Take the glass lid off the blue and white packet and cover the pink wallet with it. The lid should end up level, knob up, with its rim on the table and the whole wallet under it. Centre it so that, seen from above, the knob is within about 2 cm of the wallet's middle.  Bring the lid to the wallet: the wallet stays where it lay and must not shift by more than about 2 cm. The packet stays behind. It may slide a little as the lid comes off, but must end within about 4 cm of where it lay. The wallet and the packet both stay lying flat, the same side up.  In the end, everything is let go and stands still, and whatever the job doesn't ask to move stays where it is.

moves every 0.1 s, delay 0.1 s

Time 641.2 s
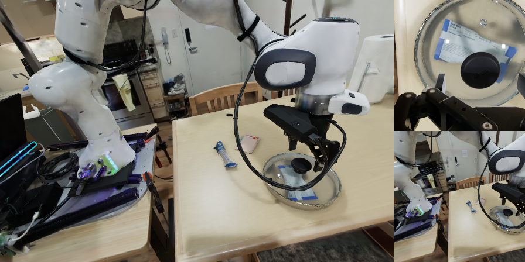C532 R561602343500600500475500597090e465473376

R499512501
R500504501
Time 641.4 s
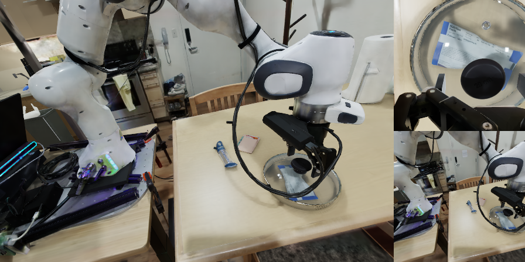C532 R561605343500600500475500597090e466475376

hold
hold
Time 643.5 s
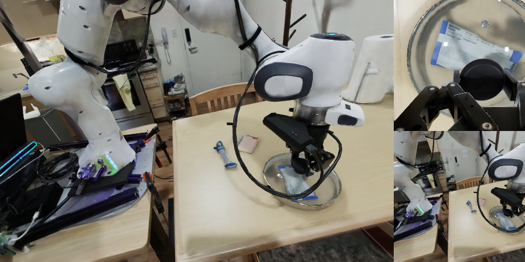C532 R561605344500600501475499597056e466475376

hold
R499491499
R499482499
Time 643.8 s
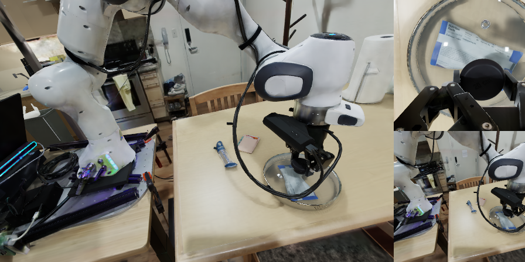C532 R561605344500600501475499597056e466475376

R498466502
R499450504
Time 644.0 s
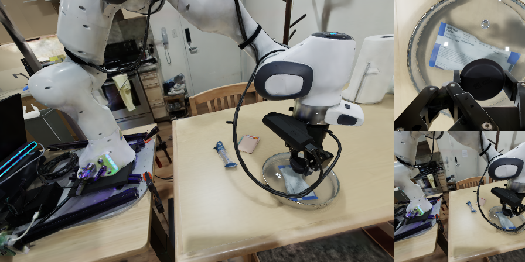C532 R560604344498600502475498597056e465474376

R491445524
R482447544
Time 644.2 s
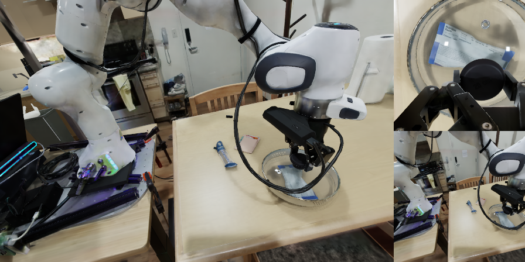C532 R560597345498600502474497597056e463471377

R471460564498501498490
R463472575
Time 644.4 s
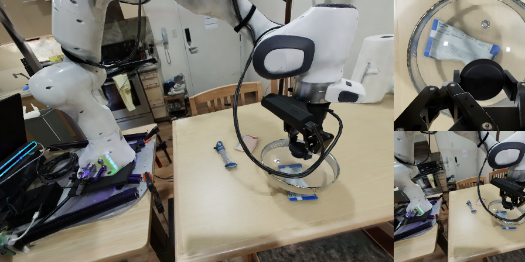C532 R559592351499600502474497597056e460468378

R459483578498501498490
R460490575497502497490
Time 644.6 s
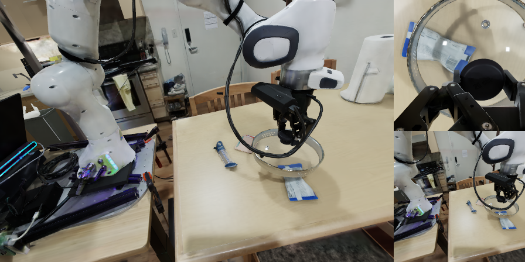C532 R555589363497600503474497596056e455463382

R462495573497502496490
R464498572498502496490
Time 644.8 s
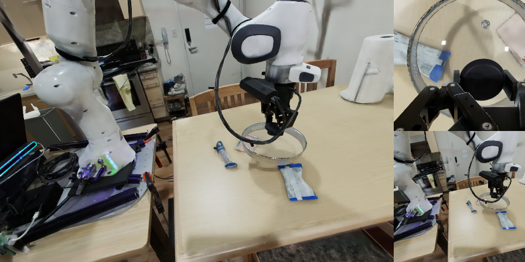C532 R547588378496600502474497597056e450458387

R468501566498502495490
R472504559498502495490
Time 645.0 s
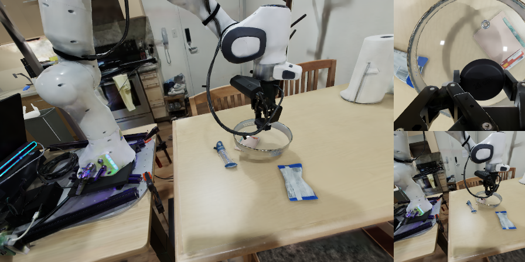C532 R543589386495600501474497597056e448457389

R480506543498502495490
R487508530499502495490
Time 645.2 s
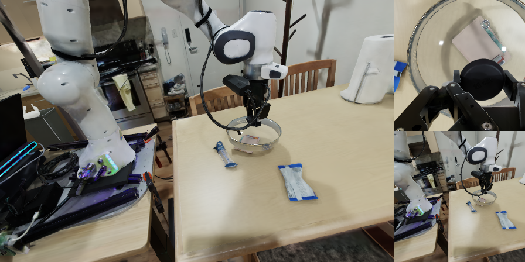C532 R538591396495600501474498597056e446455392

R496503514499502494490
R502499504499502494490
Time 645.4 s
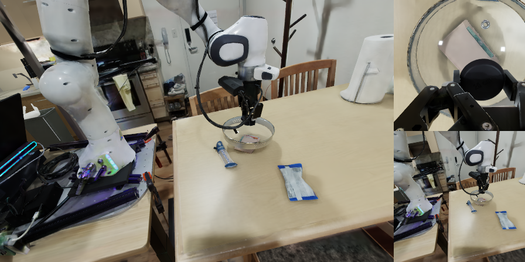C532 R535594401495600501474498597056e445455393

R505495499499502494490
R506493499499501495490
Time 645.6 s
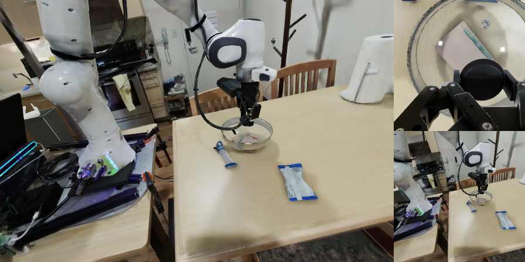C532 R535594401496600501474498597056e445455394

R507493499499501495490
R506493499499501495490
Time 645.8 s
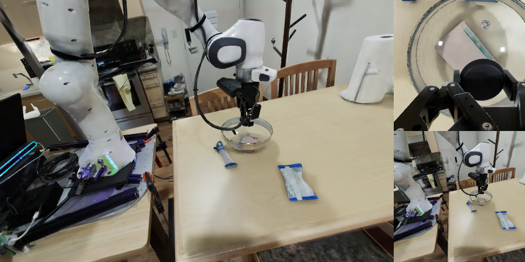C532 R535594401496600501474498597056e445455394

R505493500500501496490
R502495500
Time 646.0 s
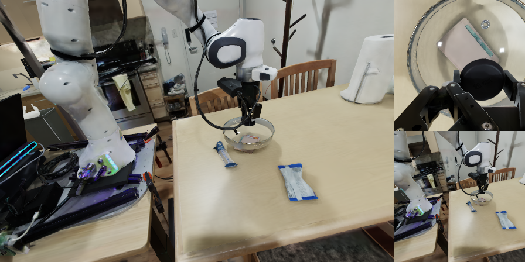C532 R536594401498600500475499597056e445455394

R500496500
hold
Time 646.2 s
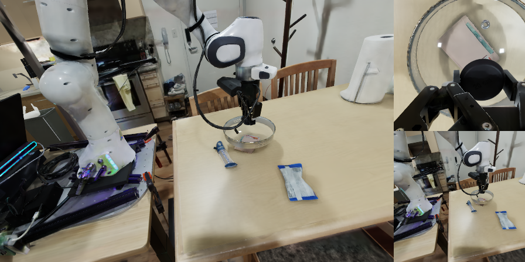C532 R536593401500600500475500597056e444454393

hold
hold
